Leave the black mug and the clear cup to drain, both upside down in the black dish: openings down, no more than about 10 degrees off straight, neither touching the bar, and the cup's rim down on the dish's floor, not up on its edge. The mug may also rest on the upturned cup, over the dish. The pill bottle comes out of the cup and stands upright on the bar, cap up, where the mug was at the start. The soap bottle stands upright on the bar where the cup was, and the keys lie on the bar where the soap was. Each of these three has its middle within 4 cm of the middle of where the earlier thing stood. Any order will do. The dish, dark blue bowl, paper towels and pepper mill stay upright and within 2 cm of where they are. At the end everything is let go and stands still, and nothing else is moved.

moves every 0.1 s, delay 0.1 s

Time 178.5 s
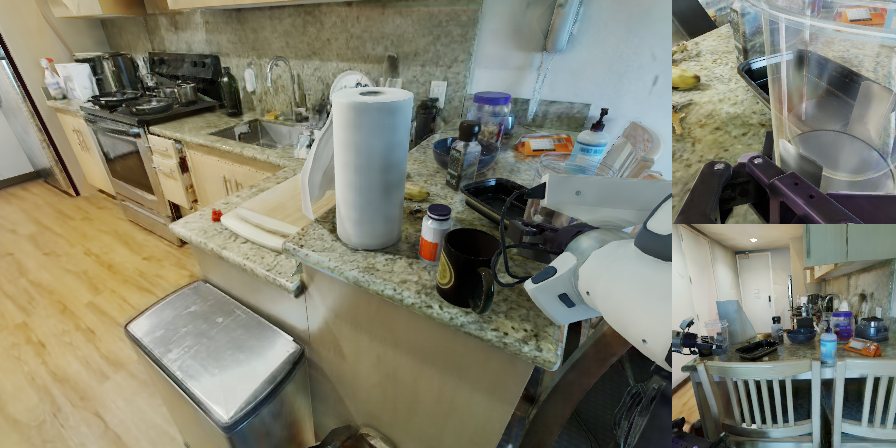C532 R588576370521529593597501477083e650468279

R505492496
R503493497
R502495498
R501498500
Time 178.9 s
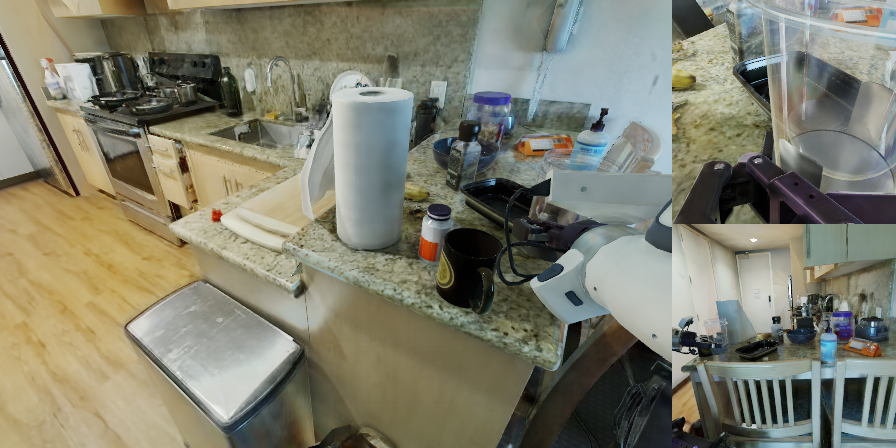C532 R589573369522529593597500477083e653468278

hold
R500502501
R499503501
R499502501
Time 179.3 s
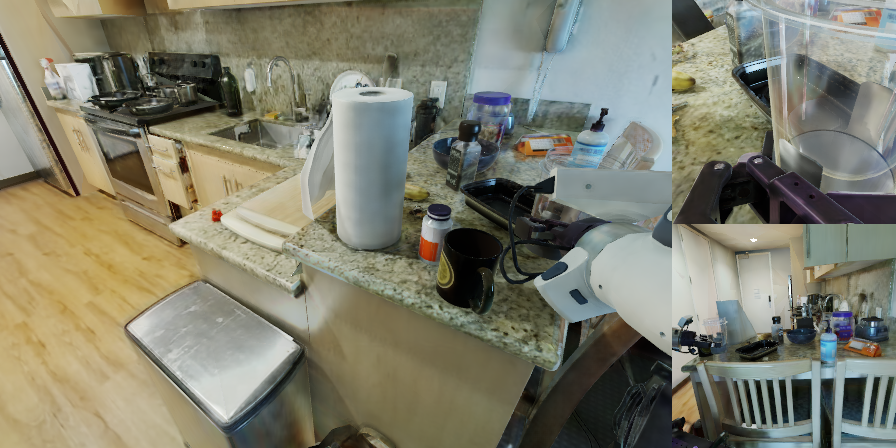C532 R590573369522529593597499477083e654468277

R498502501
R498502501
R498502501
R498502501
R498502501
R498501501
R498500501
R498499501
R498499501
